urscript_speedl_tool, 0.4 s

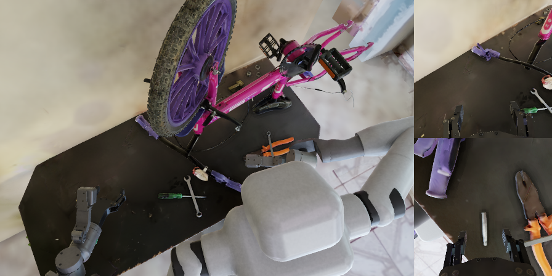R 192 1171 233, -27 96 3, 10 0 99, 56. L -335 934 135, 9 59 80, 99 0 -11, 72. Camera 1221, -3 95 31, 100 3 0

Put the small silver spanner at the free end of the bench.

speedl(in_tool([0.088, 0.044, 0.000, -0.08, 0.29, 0.47]), a=5) # right
rq_move(58) # right
speedl(in_tool([0.000, 0.000, 0.000, 0.00, 0.00, 0.00]), a=5) # left
rq_move(0) # left
